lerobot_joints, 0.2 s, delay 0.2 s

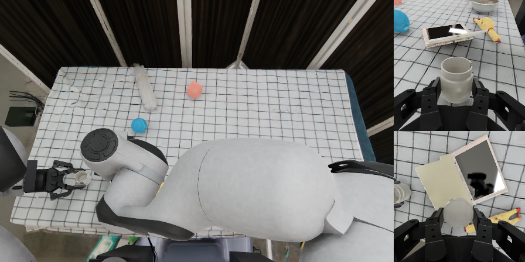R joints 5 25 49 -126 -25 149 18, 327 239 128, 1 18 -98, 14 -97 -18, 43. L joints 5 35 45 -135 -61 95 130, 315 419 46, 19 -80 -57, -97 -23 0, 45. Camera 204 -8 830, 38 2 -92, 6 -100 1
{"right_j1.pos": 5.5, "right_j2.pos": 24.9, "right_j3.pos": 48.7, "right_j4.pos": -126.2, "right_j5.pos": -24.6, "right_j6.pos": 149.4, "right_j7.pos": 17.9, "right_grip.pos": 51, "left_j1.pos": 5.3, "left_j2.pos": 34.7, "left_j3.pos": 45.1, "left_j4.pos": -134.6, "left_j5.pos": -60.8, "left_j6.pos": 94.8, "left_j7.pos": 130.0, "left_grip.pos": 52}

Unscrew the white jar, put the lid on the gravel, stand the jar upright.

{"right_j1.pos": -2.8, "right_j2.pos": 13.6, "right_j3.pos": 52.5, "right_j4.pos": -138.9, "right_j5.pos": -15.2, "right_j6.pos": 152.8, "right_j7.pos": 21.1, "right_grip.pos": 4, "left_j1.pos": 10.5, "left_j2.pos": 38.8, "left_j3.pos": 41.0, "left_j4.pos": -131.5, "left_j5.pos": -62.3, "left_j6.pos": 87.8, "left_j7.pos": 132.5, "left_grip.pos": 5}
